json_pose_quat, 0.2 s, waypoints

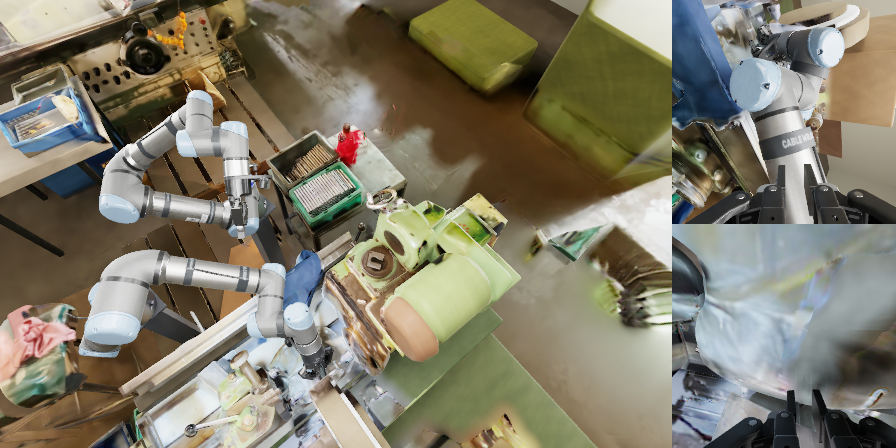R 727 -3 303, 44 -20 -88, 11 98 -18, 18. L 318 114 628, 62 -61 -50, 39 -31 87, 18. Camera 836 -38 1599, -31 33 -89, 75 66 -1
{"right": {"position": [0.727, -0.003, 0.303], "rotation": [0.228, 0.031, 0.968, -0.099], "gripper": 0.018}, "left": {"position": [0.318, 0.114, 0.628], "rotation": [0.468, 0.790, 0.353, 0.181], "gripper": 0.018}}

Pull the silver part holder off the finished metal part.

{"right": {"position": [0.735, -0.006, 0.298], "rotation": [0.232, 0.047, 0.967, -0.088]}, "left": {"rotation": [0.468, 0.790, 0.353, 0.182]}}
